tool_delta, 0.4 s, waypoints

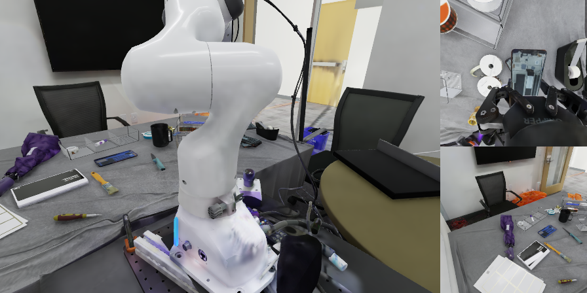R 117 332 1103, -1 100 3, 95 0 32, 76. Camera 433, 0 38 92, 100 0 0

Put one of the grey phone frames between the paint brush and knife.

R457379493501497417481
